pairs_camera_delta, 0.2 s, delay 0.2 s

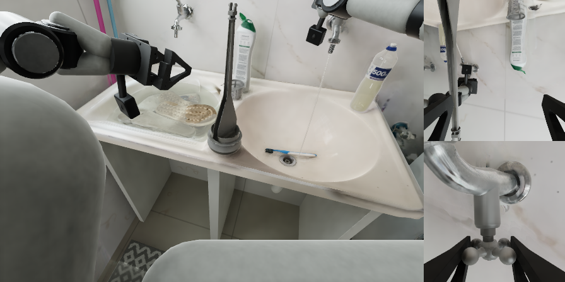R 377 -386 590, 71 -28 64, -65 -59 47, 40. L -83 -161 435, 64 -18 75, -72 -48 50, 89. Base. Camera 457, -1 -70 -72

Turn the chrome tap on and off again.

R: position x=-1 y=-2 z=-1 rotation rx=-0.8 ry=-6.6 rz=-8.9 grip=-5 | L: position x=+0 y=+0 z=+0 rotation rx=+0.0 ry=-0.1 rz=+0.1 | base forward=+0 left=+0 turn_left=+0.0
